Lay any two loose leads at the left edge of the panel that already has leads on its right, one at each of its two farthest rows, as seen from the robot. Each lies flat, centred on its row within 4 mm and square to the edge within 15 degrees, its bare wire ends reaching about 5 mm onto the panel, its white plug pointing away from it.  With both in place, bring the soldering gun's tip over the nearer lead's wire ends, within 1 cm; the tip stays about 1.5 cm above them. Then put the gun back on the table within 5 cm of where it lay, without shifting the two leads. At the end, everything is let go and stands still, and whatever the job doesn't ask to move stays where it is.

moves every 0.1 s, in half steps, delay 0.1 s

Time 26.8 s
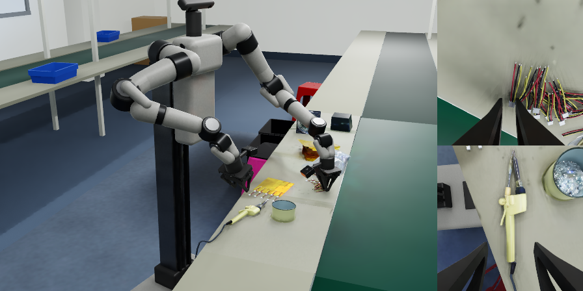C520 R521679624525591532577501436049e429593614 L607706679505600502460500592010e556615745

L498500501500500500495
L498500501500500500495
L498500501500500500495
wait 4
L498480501
L497462502
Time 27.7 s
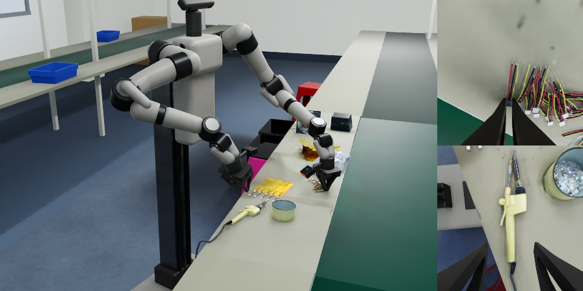C520 R521679624525591532577501436049e429593614 L607706679505600502460501592006e556615746

L483466524500488500495
L467484552499474503495
L450502568502470506495
L445512575503470508495
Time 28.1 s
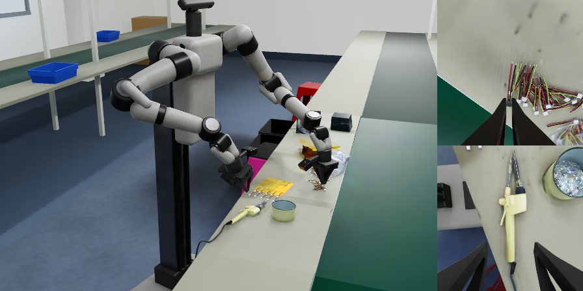C520 R521679624525591532577501436049e429593614 L603700682505600498450504587006e555615755

L454504556501476504495
L459500553499474503495
L455500555498472504495
L457502551498476504495
